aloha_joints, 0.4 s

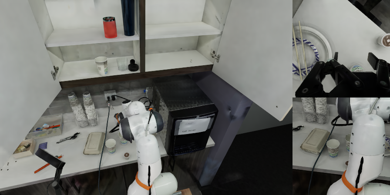R joints 7 20 -3 -117 -7 129 -29, 553 17 140, -14 -13 -98, -61 79 -2, 72. Camera -355 110 1235, 78 -16 -60, -21 -98 0
[0.114, 0.355, -0.044, -2.045, -0.127, 2.250, -0.506, 0.81]

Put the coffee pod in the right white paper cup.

[0.144, 0.186, -0.004, -2.341, -0.056, 2.468, -0.429, 0.82]
